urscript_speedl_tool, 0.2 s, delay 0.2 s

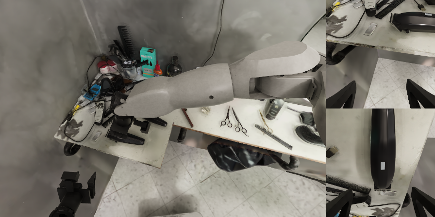R -172 617 315, -21 98 6, -24 0 -97, 74. L -299 655 138, 0 51 86, 100 7 -4, 64. Base. Head -5 56. Camera 726, 0 83 57, 100 0 0

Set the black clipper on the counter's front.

speedl(in_tool([0.013, 0.030, 0.155, 0.00, 0.00, -0.06]), a=5) # right
rq_move(43) # right
speedl(in_tool([0.000, 0.000, 0.000, 0.00, 0.00, 0.00]), a=5) # left
rq_move(74) # left
set_base([0.000, 0.000, 0.00])
set_head([0.00, 0.00])
